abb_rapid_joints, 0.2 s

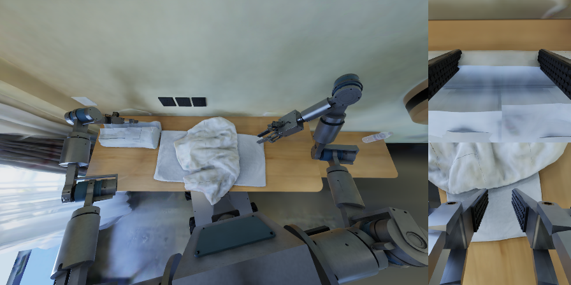R joints 156 -62 -100 -88 75 135 -22, 403 -270 238, 2 42 -91, 90 -41 -17, 32. L joints -152 -73 123 -32 -41 65 12, 759 507 79, 40 -9 -91, -23 -97 0, 92. Camera 246 20 874, 28 -6 -96, -21 -98 0
T_ROB_R: MoveAbsJ [155.7,-62.1,-99.7,-87.8,75.4,134.9,-21.5], vmax, fine, tool0;
T_ROB_R: g_MoveTo 31.9;
T_ROB_L: MoveAbsJ [-151.7,-73.4,122.6,-32.4,-41.0,64.8,12.2], vmax, fine, tool0;
T_ROB_L: g_MoveTo 91.9;

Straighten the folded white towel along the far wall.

T_ROB_R: g_MoveTo 32.3;
T_ROB_L: MoveAbsJ [-151.8,-74.0,121.6,-31.5,-39.9,64.6,12.7], vmax, fine, tool0;
T_ROB_L: g_MoveTo 93.1;
